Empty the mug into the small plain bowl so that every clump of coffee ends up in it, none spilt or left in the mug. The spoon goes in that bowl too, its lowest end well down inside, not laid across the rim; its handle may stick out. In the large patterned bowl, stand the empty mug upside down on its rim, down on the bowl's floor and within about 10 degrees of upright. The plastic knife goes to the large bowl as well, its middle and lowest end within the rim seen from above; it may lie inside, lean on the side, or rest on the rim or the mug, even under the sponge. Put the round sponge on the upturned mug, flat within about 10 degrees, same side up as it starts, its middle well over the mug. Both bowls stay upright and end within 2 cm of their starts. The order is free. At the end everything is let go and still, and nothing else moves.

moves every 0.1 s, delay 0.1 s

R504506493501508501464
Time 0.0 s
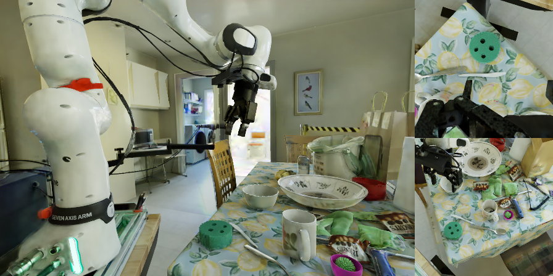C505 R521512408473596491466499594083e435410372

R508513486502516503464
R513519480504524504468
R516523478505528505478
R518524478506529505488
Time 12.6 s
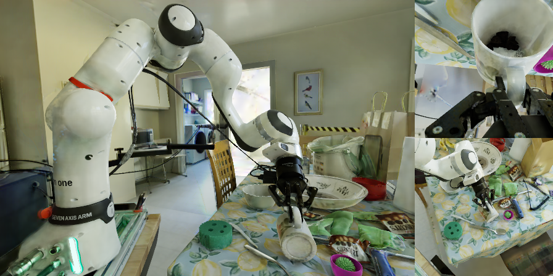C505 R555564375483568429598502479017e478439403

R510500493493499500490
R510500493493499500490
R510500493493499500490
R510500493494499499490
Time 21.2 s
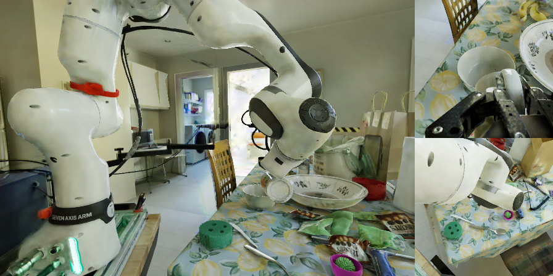C505 R555541422506553585600499493017e468421365

R489487546493498501490
R492487547488498502490
R495489545482498502490
R497490542477498502490
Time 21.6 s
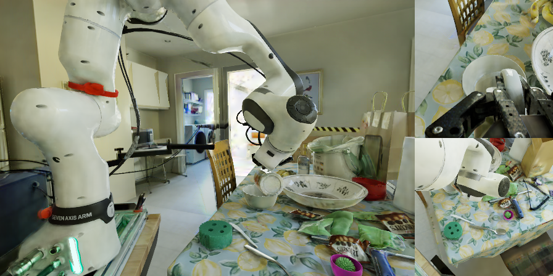C505 R553542436503561579600500497017e467421370

R498493537473498501490
R500496532472498501490
R500499528472499500490
R501503525472499500490
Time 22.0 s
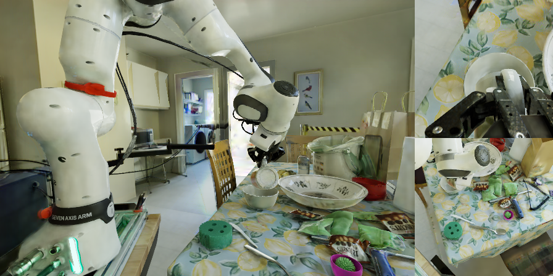C505 R552543447499581559600500501017e465420377

R503506523472500500490
R504508521472500500490
R506510520472500499490
R508511518472500499490
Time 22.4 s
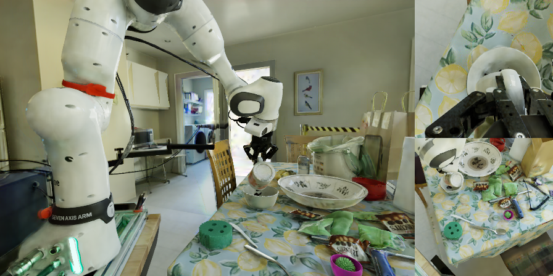C505 R551546455499594534600500503017e466422384

R508510517472500499490
R506509515471500500490
R507507512470500500490
R508505509469500499490
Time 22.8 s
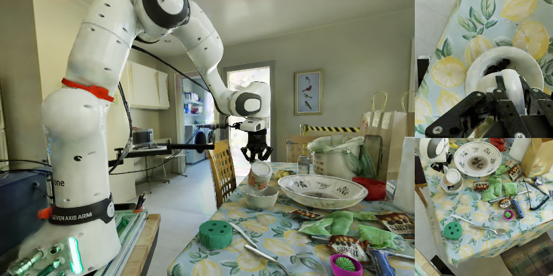C505 R550551461500600508600500506017e468427394

R509503507469500499490
R510502505468501498490
R510500503468501497490
R511499502468500496490
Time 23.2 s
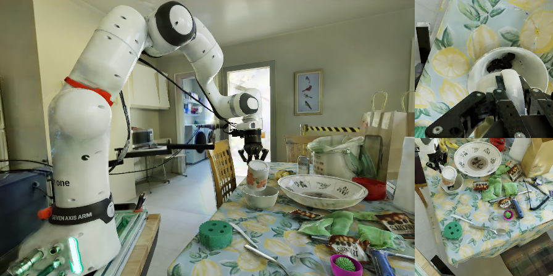C505 R549554465500598480600502507017e471435405

R518495500473494495490
R526492498477488495490
R533487495484482495490
R537484491489477496490
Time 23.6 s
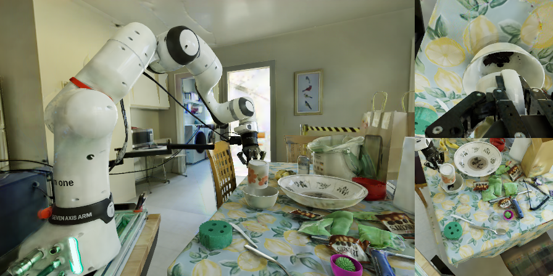C505 R552557468507592461598500518017e473443413

R541482489492474497490
R543481489493472497490
R548484491495471497490
R551486492495471497490
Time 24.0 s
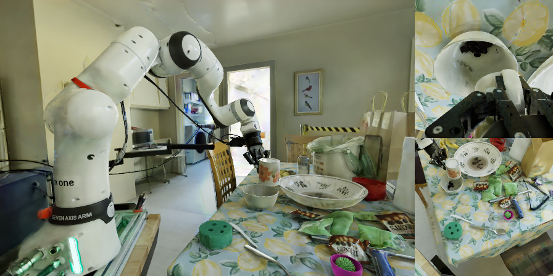C505 R562555467519590461590500543017e474445414

R553489492496471497490
R554490493496470497490
R554490494496470497490
R554490494495470497490
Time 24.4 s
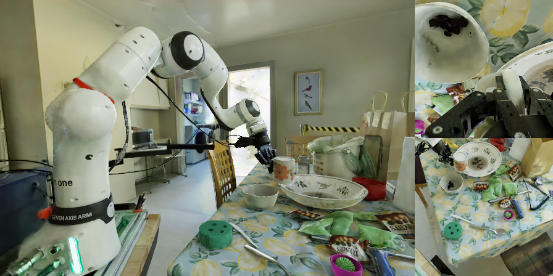C505 R575555467530590468575499567017e477447412

R555491495495471497490
R555493497495471497490
R555500498496475497490
R554506500496478497490
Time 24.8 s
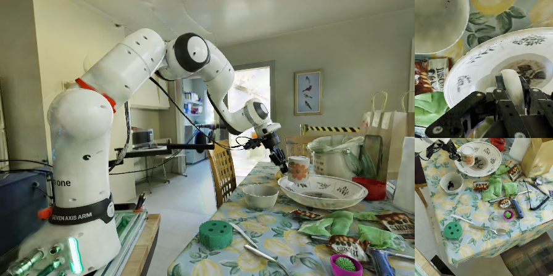C505 R589556466539589476554499584017e482450411

R550515501497484497490
R548521503497489497490
R543524504497493497490
R540522506497496497490
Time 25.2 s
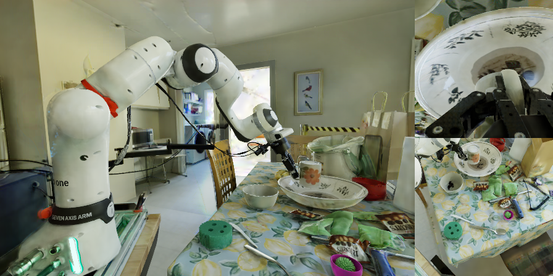C505 R599564466542589480543499590017e487459410

R535517506497497497490
R529512505498498497490
R523508502498498498490
R518503500498499498490
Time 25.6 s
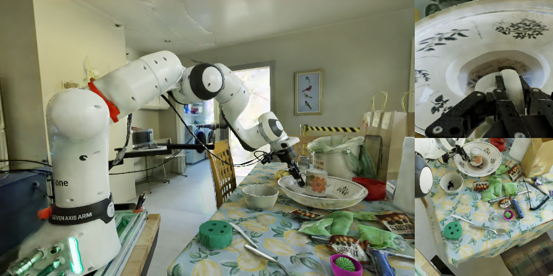C505 R605573468543588481542499591017e491470412

R514500499497499498490
R512498499497499498490
R510496498497499499490
R509494498497499499490
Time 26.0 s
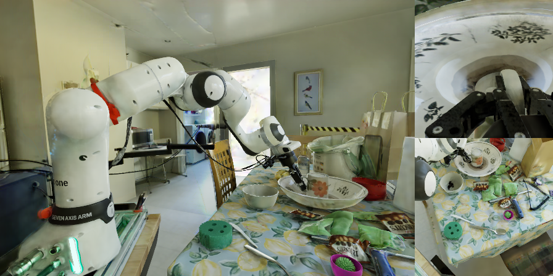C505 R607576468544588481542499591017e492474412

R508494497497499499490
R507495496497499499490
R506497496497499499490
R506498495497499499490
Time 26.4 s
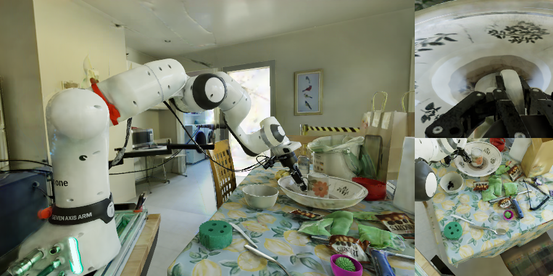C505 R607576469544588482541498591017e492476412

R506500495497499499490
R506500495497499499490
R506500495497499499490
R506500495497499499490
R506499495497499499490
R505499495497499499490
R504499495
R503498495
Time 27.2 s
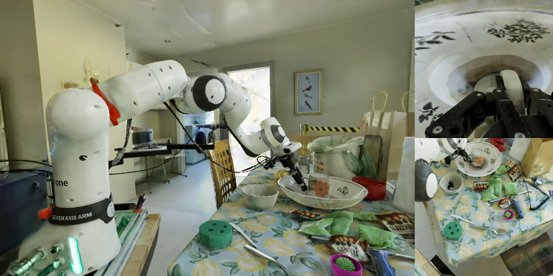C505 R608577469545588482540499592017e493477413

R502498496
R500498497
R500498498
R499498498
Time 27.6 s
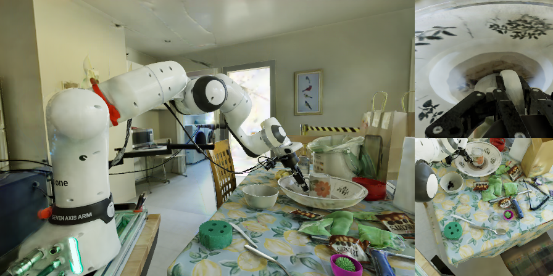C505 R609577468545587481540499592017e493477413

R499498498
R499498499
R499498500
R499498500
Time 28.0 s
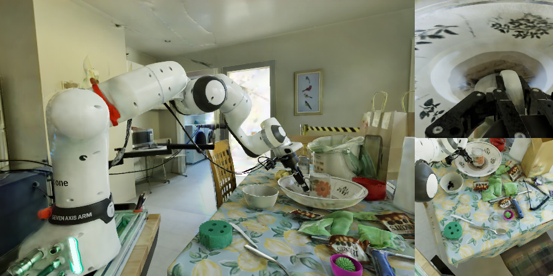C505 R609577468545587480540500592017e493478413

R499498500
R499498500
R499498500
R499498500
R499498500500501500521
R499498500500501500521
R494485503500501500521
R487473506501500500512
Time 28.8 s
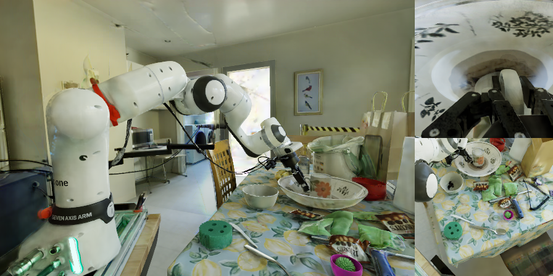C505 R609576467545587479540501592035e492476413

R481462508
R475456506
R469457497500502503500
R465460489501503504500
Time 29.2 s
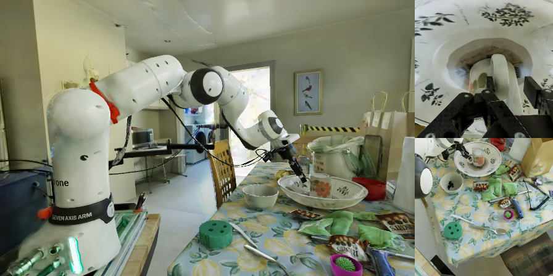C505 R607564471547586480540499592038e490468413

R463471475502505505500
R461481464504506506500
R459491456505507507500
R459495452506507507500
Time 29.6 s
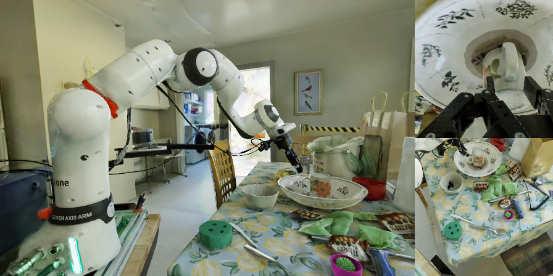C505 R601555464544587477545501590038e486455409

R459498454508507507500
R458499456509506507500
R458500458509506507500
R458501459509506506500
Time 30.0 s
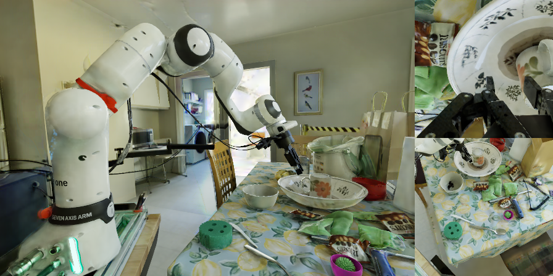C505 R594553449537590477551501586038e482444403

R458502461509506506500
R459504462510506505500
R460504462510506505500
R461504462509506505500
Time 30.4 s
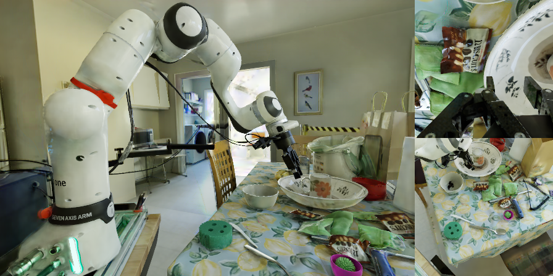C505 R586554436532592478556501583038e479436396

R461504462509506505500
R462503463509506505500
R463503464509505504500
R464502464509505504500
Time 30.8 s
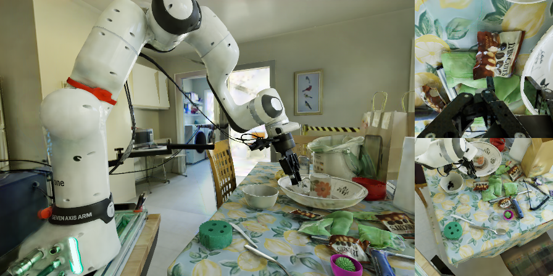C505 R578556423526594479563500578038e475430389

R464502464509504504500
R465502464509504504500
R466502464509504504500
R466501464509504503500
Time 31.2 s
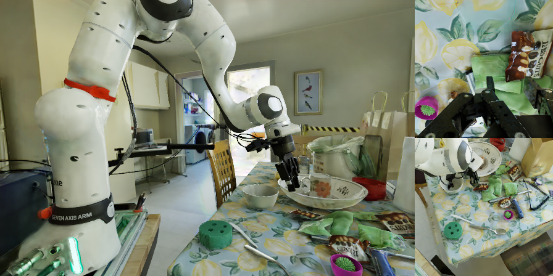C505 R570557410520596482567500574038e471425384

R467501464508504503500
R467501464508504502500
R468501464508505502500
R469500464508505502500
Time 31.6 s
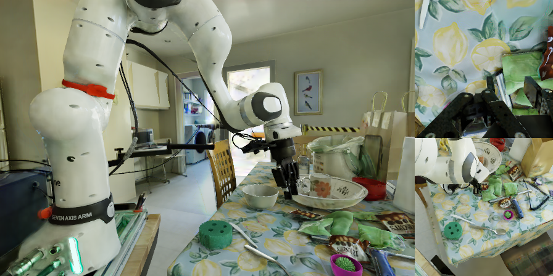C505 R562558397514598485572500570038e467421378

R470500463508505502500
R471501463508505502500
R472503463508505502500
R472505463507505501500
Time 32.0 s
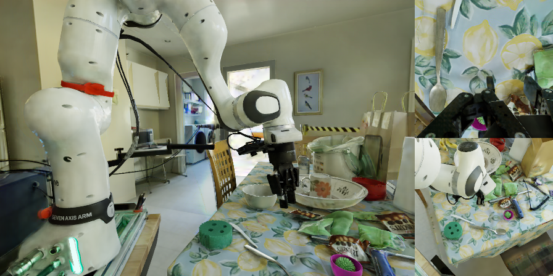C505 R554559385508599488576501565038e463419374

R473508464507505501500
R474511464507506501500
R475515466507506502500
R477519467507507502500
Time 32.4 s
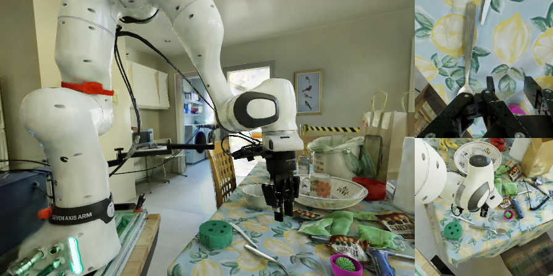C505 R546563373503600492581502559038e461418370

R480523470507506501500
R483527472507506501500
R490522482505504499500
R495526488504503499500
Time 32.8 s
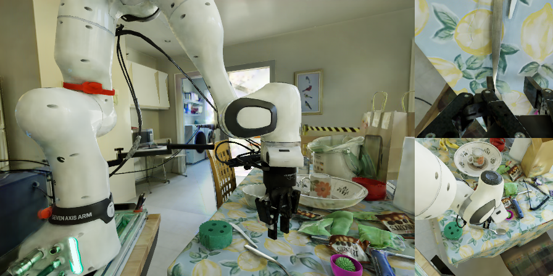C505 R539569363498600498584503554038e463418367

R499528493503502498500
R501524497502501498500
R502525498502501498500
R503523500502501497500
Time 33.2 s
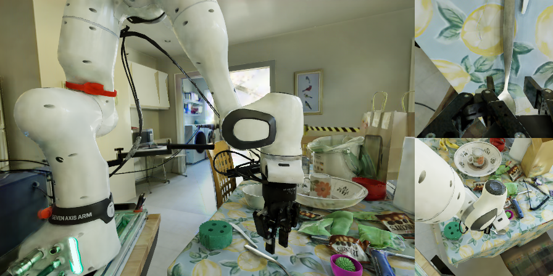C505 R538575361497600499585503553038e467420366

R505521500502500497500
R506517500502500497500
R506515501501500497500
R507514501501500497500
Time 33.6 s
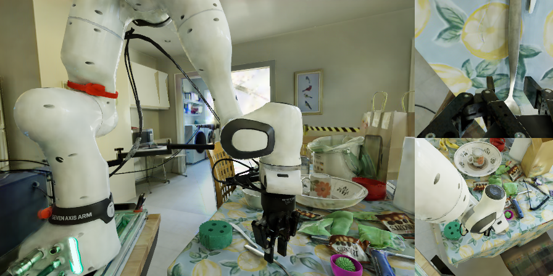C505 R537579361497600499585503552038e470422366

R508514502501500497500
R508515502502500497500
R508515502502500497500
R508513502502500497500
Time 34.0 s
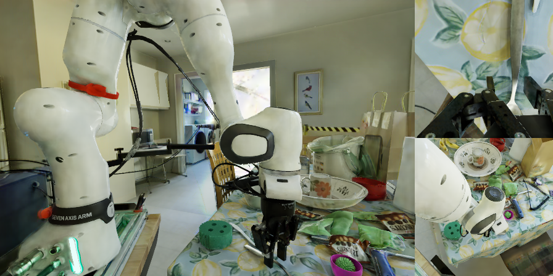C505 R537582361497600499585503552038e472424366

R508510501501500497500
R508507501501500497500
R508506501501500497500
R508505501501500497500
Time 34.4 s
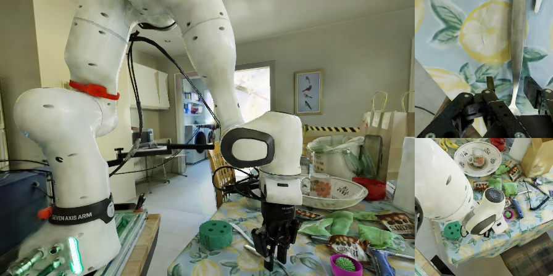C505 R537583361497600499585503553038e474425366

R508505501501500497500
R506504502
R504503501
R502502501
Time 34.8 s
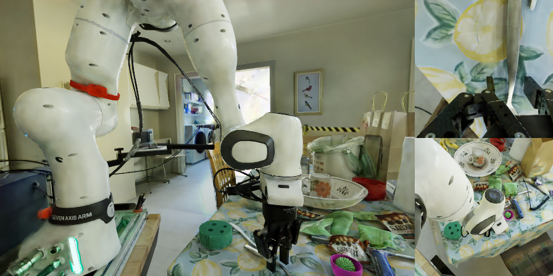C505 R539584361499600499585501553038e475425366

hold
hold
hold
hold
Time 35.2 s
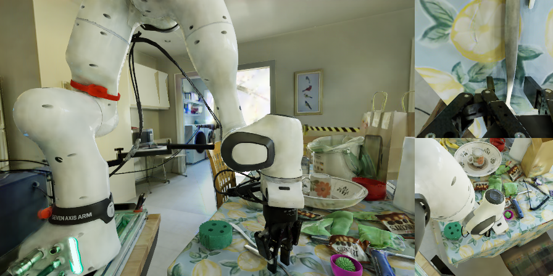C505 R539584361500600500585500553038e475426366

R499499500500500500462
R499499500500500500462
R499499500500500500465
R499499500500500500475
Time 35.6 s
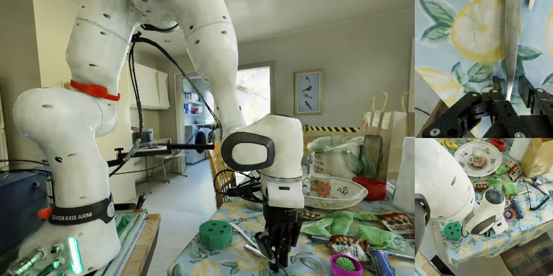C505 R539584361500600500585500553015e475426366

R499484501500500500485
R499470503501500500492
R499458511501499501492
R497449518501498502492
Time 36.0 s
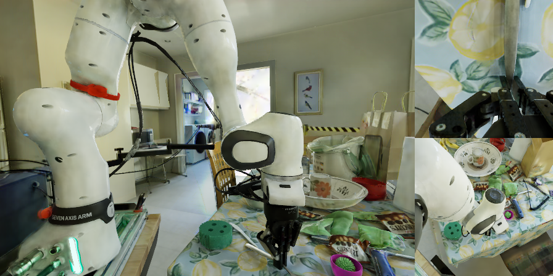C505 R541581362501600500585499553008e472424366

R495447526501496503492
R493448531500495503492
R491453536500493505492
R491458538500491505492
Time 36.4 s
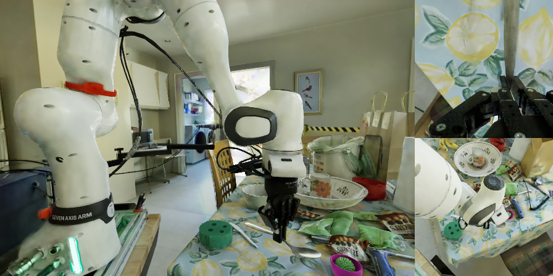C505 R542568370500600502582499558008e464419368

R492465541500489506492
R494471542500487507492
R496478543500485508492
R497483544500483508492
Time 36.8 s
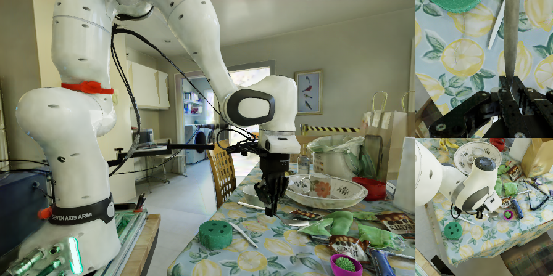C505 R541560383495600503574502567008e458416370

R499487544501482509492
R499491545501481509492
R501494546501481510492
R502496547501481510492
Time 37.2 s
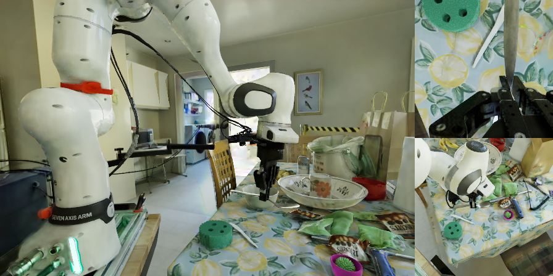C505 R540556397488599504560504580008e459417373

R503497547501481510492
R504497547501481510492
R504497547501480510492
R504496546501480510492
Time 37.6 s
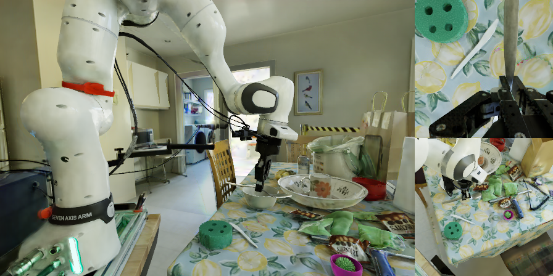C505 R541554412480598503542506590008e464420377

R504496546501480510492
R505496545501481509492
R506496545500481509492
R506497544500481509492
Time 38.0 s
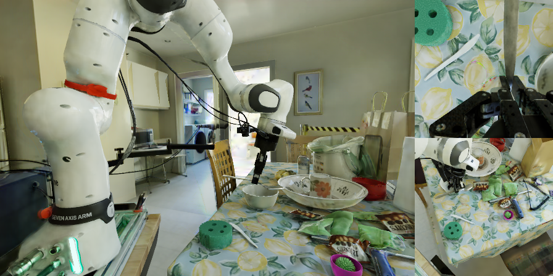C505 R541553427472596502523504597008e470424381

R506497544499480509492
R507497543498480509492
R508504541498478509492
R508511539498476509492
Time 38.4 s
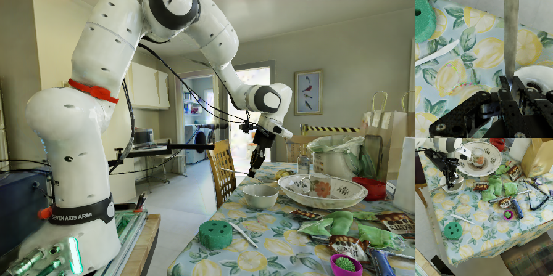C505 R540551442465594500503502600008e477431386

R508526527498477508492
R507537515498479508492
R507534504497485506492
R506532496497488505492
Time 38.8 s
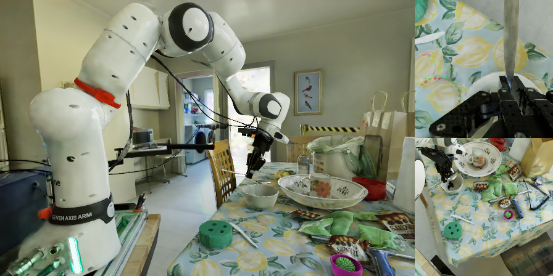C505 R540559451459591494482498598008e484440392

R506526493496490503492
R505521493496490502492
R504515493496492502492
R503512494495494501492
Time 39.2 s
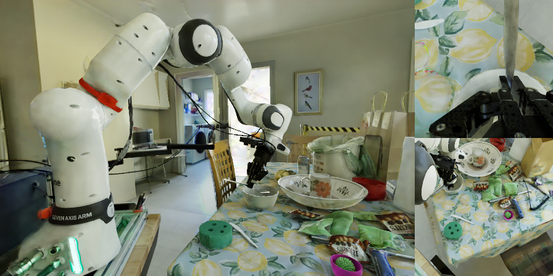C505 R541567451456590492474496597008e489446393

R503510494495496500492
R503510493495497500492
R503507493495497500492
R503508493495498499492
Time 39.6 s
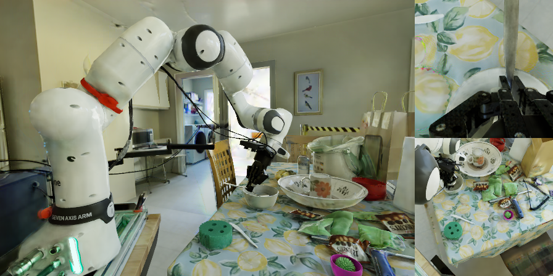C505 R540570451455589492472495596008e490448394

R504508494495498499492
R504509494495498499492
R505509494495498498492
R505507494495498498492
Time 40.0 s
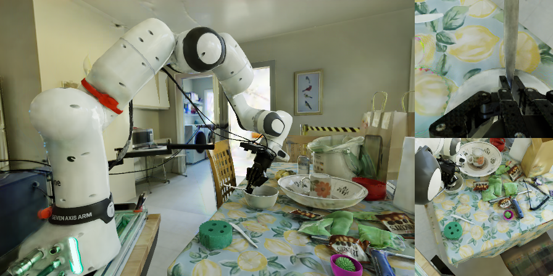C505 R540572451454589491472495596008e491449394

R506504494495498498492
R506503495495498498492
R506502495495498497492
R506502495495498498492
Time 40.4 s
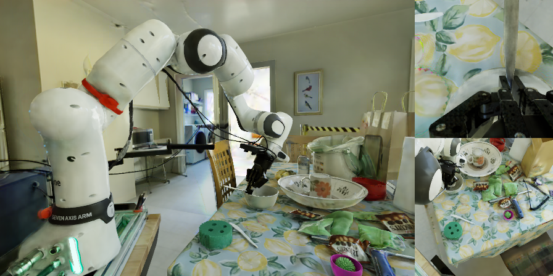C505 R540573450455589490471496596008e491450395

R504501495496499498492
R503501496496500499492
R501500496497501500492
R500499497
